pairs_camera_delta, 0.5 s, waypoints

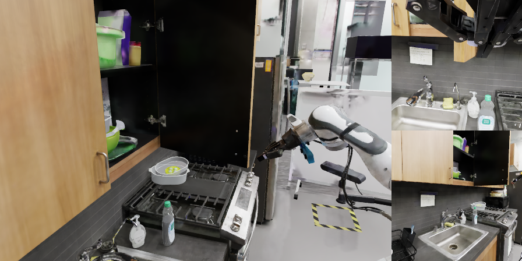R 262 111 1120, -79 54 27, 14 -28 95, 0. Camera 956, 0 -96 -28

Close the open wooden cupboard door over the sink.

position x=-61 y=+2 z=+10 rotation rx=-0.3 ry=+1.1 rz=+0.0
